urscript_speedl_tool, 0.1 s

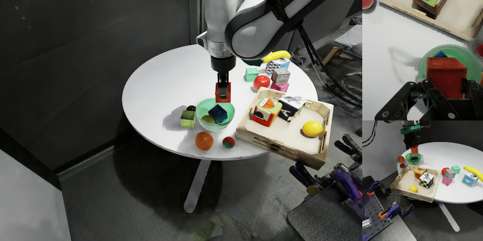R 122 396 518, 12 98 13, -18 15 -97, 45. Camera 559, -6 72 69, 100 8 0

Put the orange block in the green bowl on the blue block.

speedl(in_tool([-0.046, 0.039, 0.003, 0.00, 0.00, 0.00]), a=5)
rq_move(242)
